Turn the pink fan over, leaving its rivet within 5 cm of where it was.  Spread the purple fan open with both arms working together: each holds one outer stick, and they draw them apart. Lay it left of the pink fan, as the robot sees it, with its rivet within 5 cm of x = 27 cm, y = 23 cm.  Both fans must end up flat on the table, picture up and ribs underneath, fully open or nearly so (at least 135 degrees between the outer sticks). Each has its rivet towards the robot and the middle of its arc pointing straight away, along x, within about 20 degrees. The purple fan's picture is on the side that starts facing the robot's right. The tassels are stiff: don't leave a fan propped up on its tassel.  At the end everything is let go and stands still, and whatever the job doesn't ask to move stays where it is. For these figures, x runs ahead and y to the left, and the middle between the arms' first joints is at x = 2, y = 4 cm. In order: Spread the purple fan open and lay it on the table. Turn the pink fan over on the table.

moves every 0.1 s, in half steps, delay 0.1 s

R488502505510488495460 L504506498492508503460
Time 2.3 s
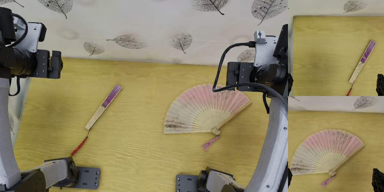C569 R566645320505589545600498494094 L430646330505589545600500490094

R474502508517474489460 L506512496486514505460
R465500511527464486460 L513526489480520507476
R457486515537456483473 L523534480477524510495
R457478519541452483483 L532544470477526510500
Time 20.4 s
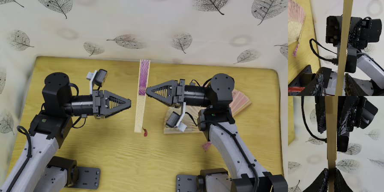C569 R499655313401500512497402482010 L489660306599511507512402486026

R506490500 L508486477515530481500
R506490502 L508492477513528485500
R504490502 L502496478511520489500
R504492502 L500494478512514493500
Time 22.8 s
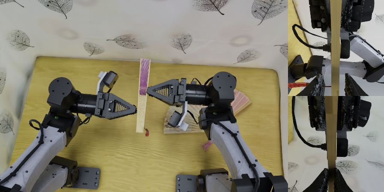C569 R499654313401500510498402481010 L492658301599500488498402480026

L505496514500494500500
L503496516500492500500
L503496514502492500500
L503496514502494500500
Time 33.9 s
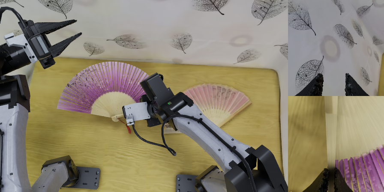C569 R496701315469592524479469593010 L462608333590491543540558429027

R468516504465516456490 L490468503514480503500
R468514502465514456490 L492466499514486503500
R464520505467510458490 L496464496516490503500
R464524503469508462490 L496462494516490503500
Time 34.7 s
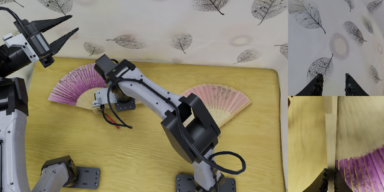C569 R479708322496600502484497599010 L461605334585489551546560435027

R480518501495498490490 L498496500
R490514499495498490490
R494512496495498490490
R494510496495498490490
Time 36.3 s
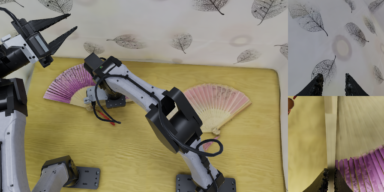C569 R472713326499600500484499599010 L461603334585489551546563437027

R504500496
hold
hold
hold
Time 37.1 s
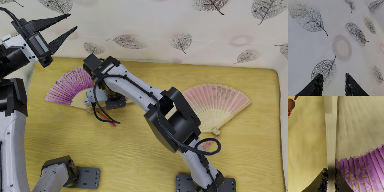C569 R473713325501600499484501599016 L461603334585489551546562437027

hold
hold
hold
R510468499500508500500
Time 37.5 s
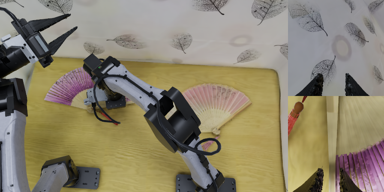C569 R473713325501600499483502599022 L461603333585489551546562437027

R520434499500518500500
R538420495500532500500
R552412492502546502500
R573414489502556502500
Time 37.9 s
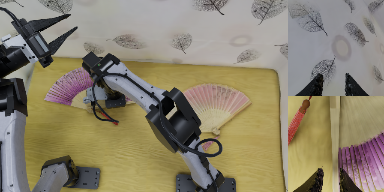C569 R474708324503600497488503599022 L461603333585489551546562437027

R589420488502562502500
R601438479500562500500
R605454477498560500500
R581468478500548500500
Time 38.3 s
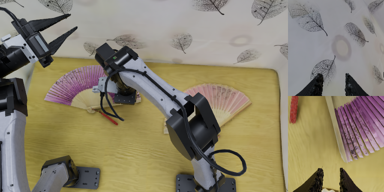C569 R486698323502600498514502599022 L461603333585489551546562437027

R579472480500546502500
R581474480500546502500
R581476480500544502500
R585476482502544504500
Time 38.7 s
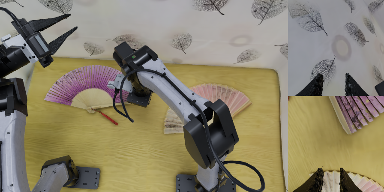C569 R498695321502600496533503594022 L461603334585489551546562437027

R587480478502544504500
R585484478502542502500
R585486480502544504500
R587490478502544504500
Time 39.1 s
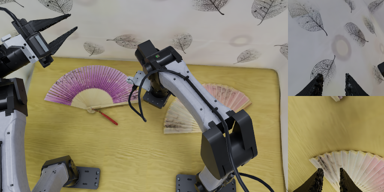C569 R511693319502600496551503586022 L461603334585489551546562437027

R585492476502542504500
R585494478504542504500
R585496478504542502500
R583500478504540502500
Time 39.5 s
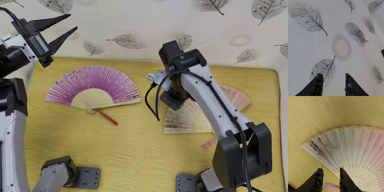C569 R525692317501600495566503575022 L461603334585489551546562437027

R583502480504540502500
R583504480504542504500
R575504481504538504500
R577508483506540504500
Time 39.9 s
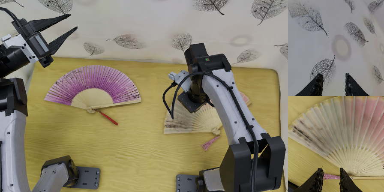C569 R539693314501600494580503560022 L461603334585489551546562437027

R577510483506540502500
R567510485506536502500
R567512489508538501500
R569514489510540501500
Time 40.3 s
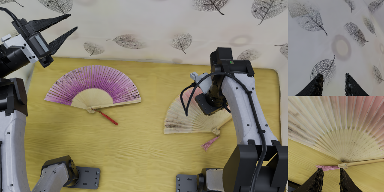C569 R552694311499600492590504543022 L461603334585489551546562437027

R555512490510534499500
R550512492510534499500
R544512497510536499500
R544514495510538499500
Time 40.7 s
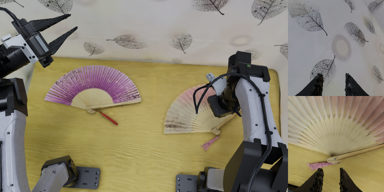C569 R561696309498600492596504528022 L461603334585489551546562437027

R540516495508540499500
R530518498508536499500
R524518498508534499500
R520518499506530500500
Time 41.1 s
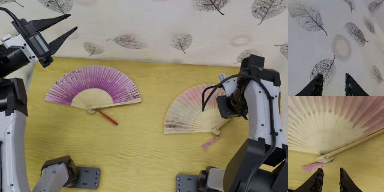C569 R567698308498600494599503513022 L461603334585489551546562437027

R516516499506526500500
R514518499506528500500
R512522499504534500500
R512526497504538500500
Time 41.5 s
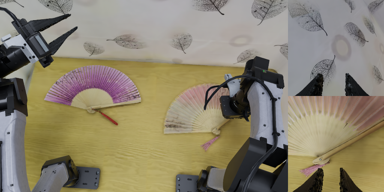C569 R570699308498600495600502503022 L461603334585489551546562437027

R510524499504536500500
R508520499502572500500
R506516500500612498500
R504514500500642498500
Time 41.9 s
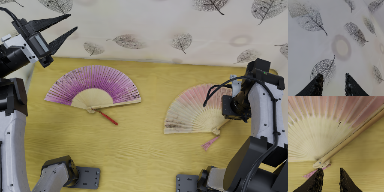C569 R571700308498600495598501482022 L461603334585489551546562437027

R504512500500660496500
R502512500502622498500
R502512500502580500500
R502512500504546500500
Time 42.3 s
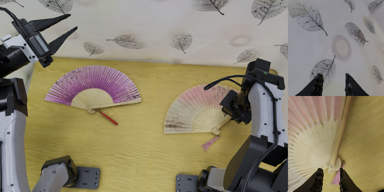C569 R571701308497600495571498430022 L461603334585489551546562437027

R502512500504528502500
R502512500504520502500
R502512498504516502500
R500508500502510502500
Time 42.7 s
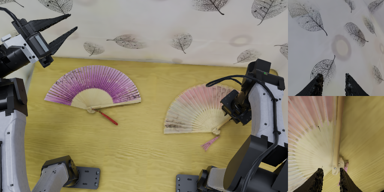C569 R571701308497600495562498421022 L461603334585489551546562437027

hold
R500498504
hold
hold
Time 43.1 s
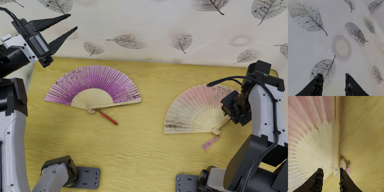C569 R571702308496600496559499419022 L461603334585489551546562437027

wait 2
R491518489
R484534479500502500500
R482534479
R487528493
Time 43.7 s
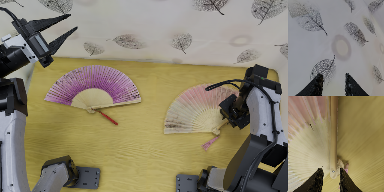C569 R570706304495600493558498419022 L461603334585489551546562437027

R494522506508500495500
R494524506508500495500
R492522507506500498500
R495518508506500498500
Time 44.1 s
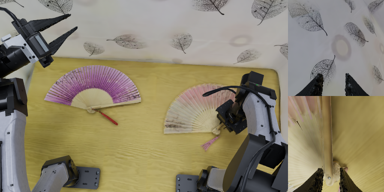C569 R569711302495600494557498418022 L461603334585489551546562437027

R495510508506498498500
R495508508
R494508506
R494508506
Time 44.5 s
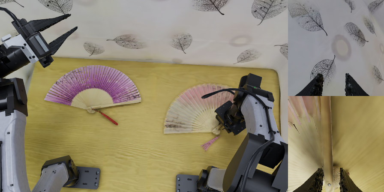C569 R569713303496600496556499417022 L461603334585489551546562437027

R494510504
R494512504
R494514502
R494512502
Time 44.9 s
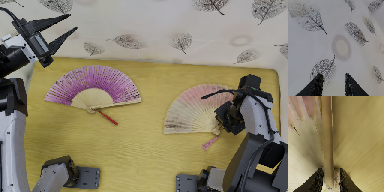C569 R569714303496600497556499417022 L461603334585489551546562437027

R494508502
R494506502
R492506501
R492506501
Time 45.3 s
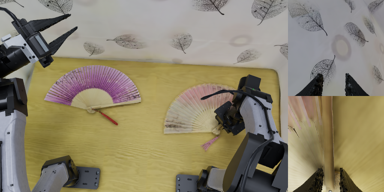C569 R570715303497600498556500417022 L461603334585489551546562437027

R492506501
R494506498
R496504498
hold
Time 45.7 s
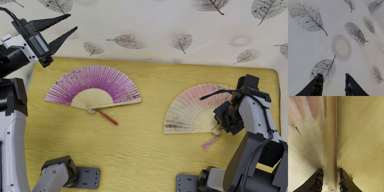C569 R569715304497600497557500418022 L461603334585489551546562437027

hold
hold
R500502498500500500495
R500502498500500500495
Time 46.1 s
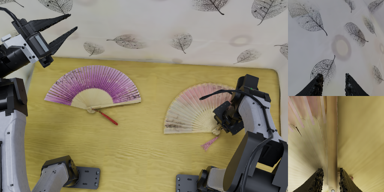C569 R569715304496600497557500418021 L461603334585489551546562437027

R500502498498500500490
R500502496498500500491
R500502496498500500492
R500502496498500500493
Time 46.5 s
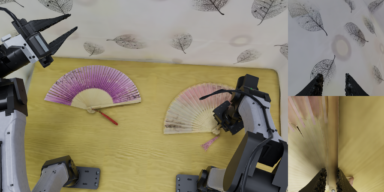C569 R569715304496600497557500418014 L461603334585489551546562437027

R500502498498500500494
R500502498498500500494
R500502498500500500495
R498502498500500502495
